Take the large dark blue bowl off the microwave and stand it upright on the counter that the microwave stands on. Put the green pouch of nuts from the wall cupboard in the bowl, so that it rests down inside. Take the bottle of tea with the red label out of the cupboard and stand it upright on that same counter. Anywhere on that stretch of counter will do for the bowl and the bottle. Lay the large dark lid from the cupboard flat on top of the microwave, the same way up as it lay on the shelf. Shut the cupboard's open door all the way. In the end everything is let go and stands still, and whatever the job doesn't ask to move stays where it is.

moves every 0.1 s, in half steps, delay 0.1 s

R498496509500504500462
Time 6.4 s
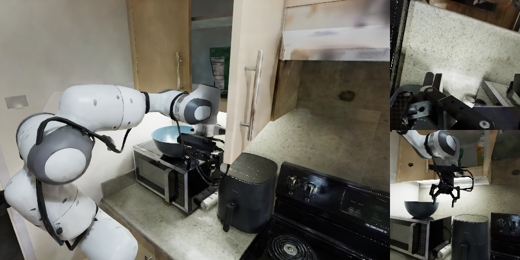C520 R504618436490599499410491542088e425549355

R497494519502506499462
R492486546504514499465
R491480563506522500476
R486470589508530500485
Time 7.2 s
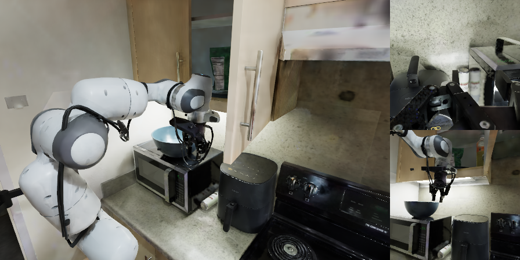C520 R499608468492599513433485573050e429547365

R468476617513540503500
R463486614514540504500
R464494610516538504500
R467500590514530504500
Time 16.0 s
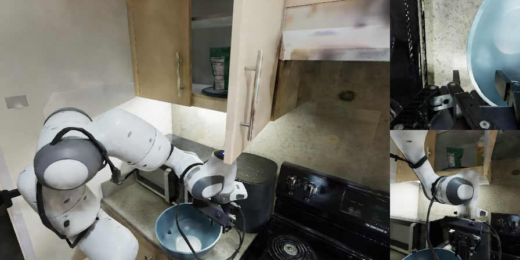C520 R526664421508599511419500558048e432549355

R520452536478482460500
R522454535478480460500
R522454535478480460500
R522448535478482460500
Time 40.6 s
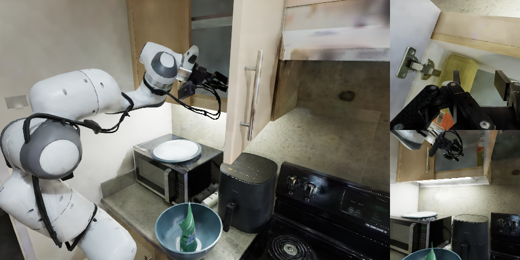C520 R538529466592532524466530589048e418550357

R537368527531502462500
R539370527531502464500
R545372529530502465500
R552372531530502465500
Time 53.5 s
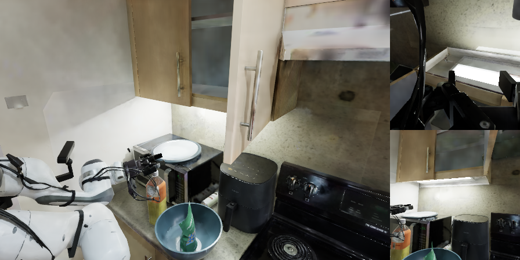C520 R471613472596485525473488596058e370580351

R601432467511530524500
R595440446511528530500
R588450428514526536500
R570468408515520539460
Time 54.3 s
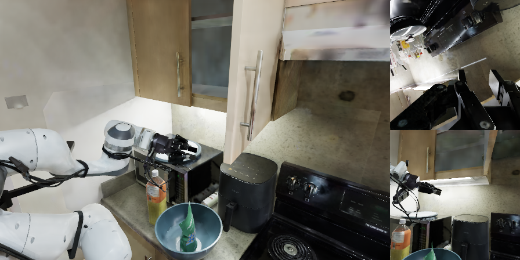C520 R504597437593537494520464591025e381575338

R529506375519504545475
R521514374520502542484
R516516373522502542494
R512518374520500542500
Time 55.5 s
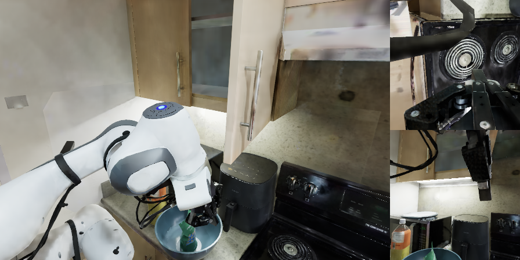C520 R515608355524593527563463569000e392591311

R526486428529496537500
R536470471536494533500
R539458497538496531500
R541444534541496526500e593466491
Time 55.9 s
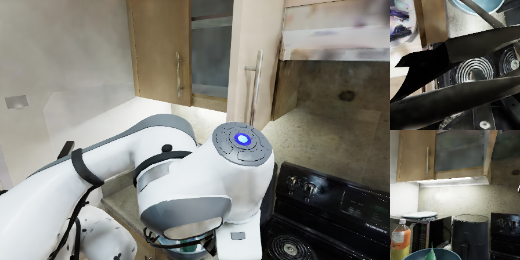C520 R521603347501586552570463561000e408583309

R542434555542496524500
R545430572543496521500
R544430577545496521500
R545430579545496521500
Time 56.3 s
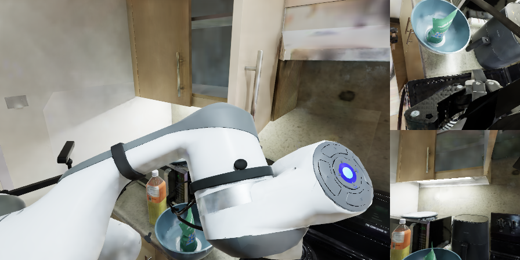C520 R530588361487563576575456549000e425580306

R545430579545498519500
R545428579545498519500
R545430579545496519500
R544432577545496519500e562514497
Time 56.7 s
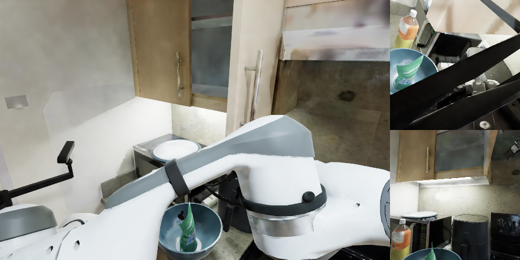C520 R540573378479532592580452535000e440583304

R545430579543496519500e559512502
R537442566535498515500
R530452556529498513500
R518470534519500509500
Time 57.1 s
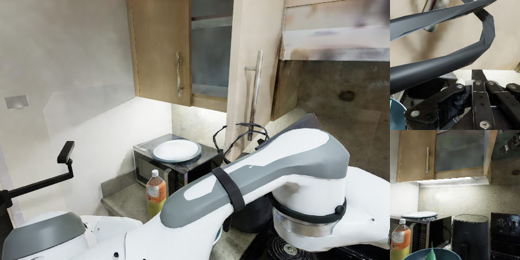C520 R548560392475503597585454523000e450585304

R510482520512498505500
R502492508
R499498504
hold
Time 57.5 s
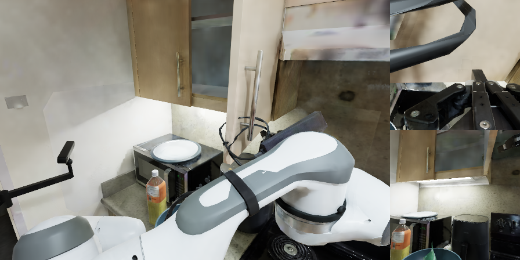C520 R550557395474497597586454522000e453587304

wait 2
R497502503
R493502506499502498500
R484500511499504496500
R475500513496504495500
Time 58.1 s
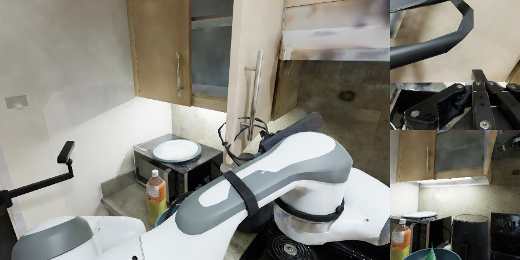C520 R548557396475498597586453521000e451586303

R466500518496506493500
R463502525495508491500
R453502534495510489500
R439502542494508487500
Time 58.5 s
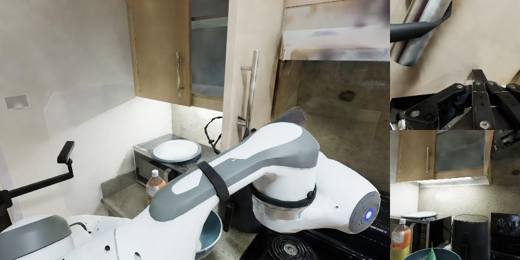C520 R541557400480502598583447518000e441585303

R435504551493512483500
R437504555492516479500
R435504570491520476500
R433502581491520474500
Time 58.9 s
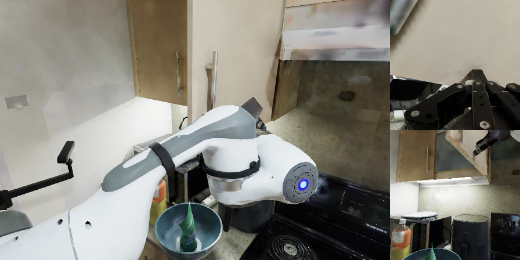C520 R527557414495512599574434512000e425583304

R441504593491522474500
R448504598490522472500e441482527
R464504600490522472500e459474530
R472504601491520474500
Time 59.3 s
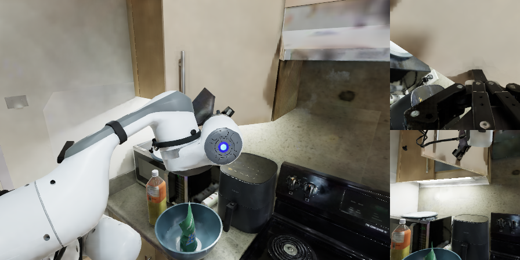C520 R517558432512518598561421507000e415580308

R486502599491520476500
R494502597492518477500
R503502591492516477500
R507502585492516479500
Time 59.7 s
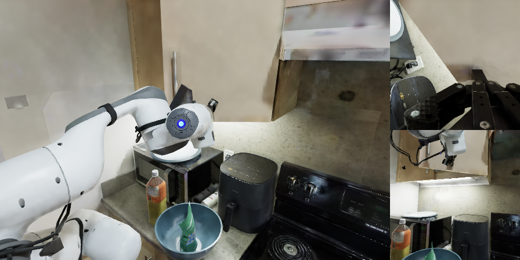C520 R515558451528521594545411506000e415572315

R515502577493516481500
R518502572493514481500
R520500565493512483500
R523500560496512485500
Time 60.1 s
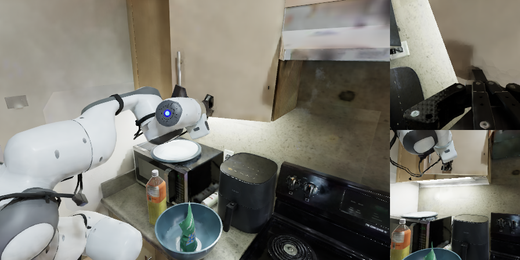C520 R518558466541521589533406507000e420562326

R523500554496512487500
R524500549494510487500
R522500542495508489500
R522500535495508491500
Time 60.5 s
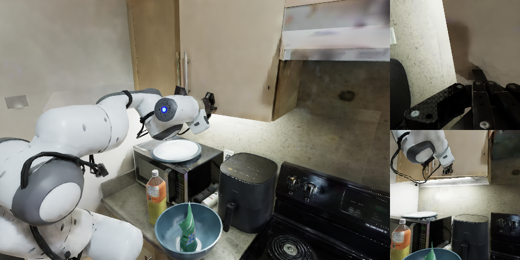C520 R523558476550519584523403508000e425555336

R519502530497508490500
R518502528498506492500
R514502521498504494500
R513500517497502497500
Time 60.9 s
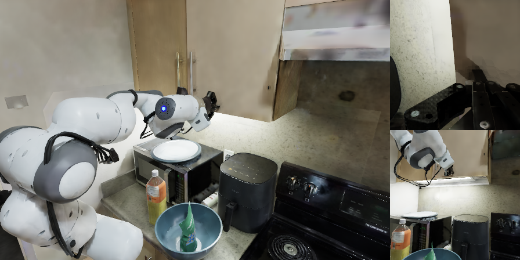C520 R526558481555518582517402509000e428552343

R507502510
R507502509499502498500
R504502505
R504504505
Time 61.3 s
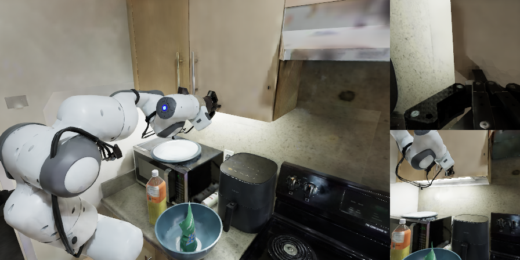C520 R527557482556517581516402509000e429551345

R504504505
R504504505
R504504505
R504504505
R504504505
R504504505
R504504505
R504504505
R504504505
R504504505
R504504505
R500504500499500502540
R494504493499500502540
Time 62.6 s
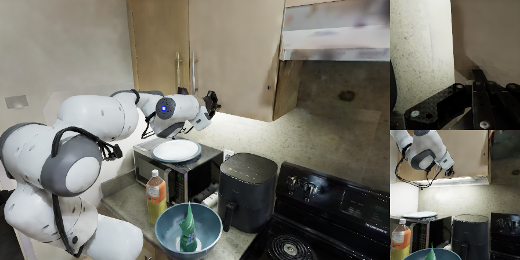C520 R527558482556517581516402510008e427552344

R481502478498500501540
R467502466500500500540
R455506450501500502540
R451506443499500502540
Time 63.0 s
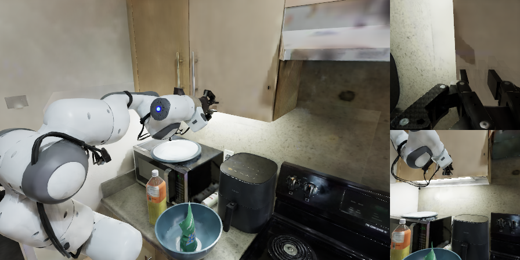C520 R521557476556517581516402509040e420555340

R456506448498500501540
R463506458499500502539
R479506477501500502529
R487504485499500502520
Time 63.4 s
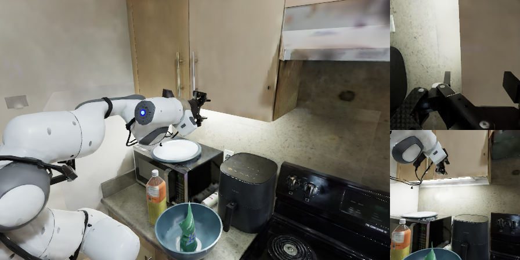C520 R513557466556517581516402510077e409560333

R495504495501500502511
R499504498
R501506502
R501504502
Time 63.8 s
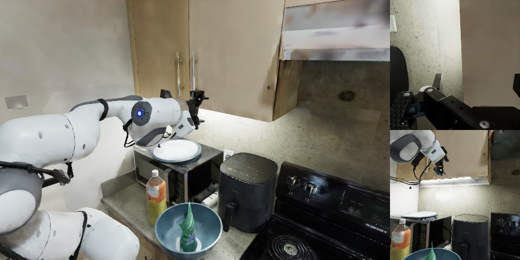C520 R512557466556517581516402510088e407562332

hold
hold
hold
hold
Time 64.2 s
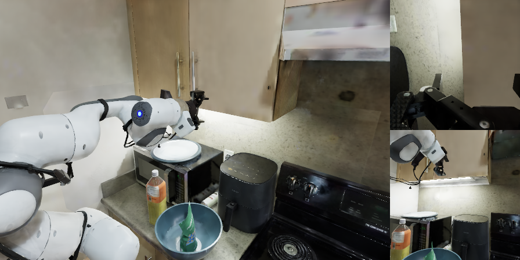C520 R513558466556517581517402509088e407562332

hold
hold
hold
hold
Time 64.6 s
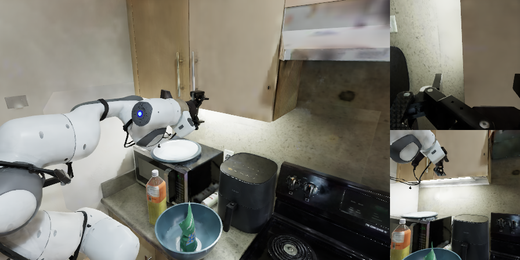C520 R513558466556517581517402509088e407562332

hold
hold
hold
hold
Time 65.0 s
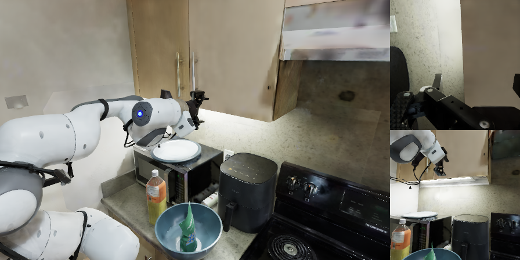C520 R513558466556517581517402509088e407562332

done
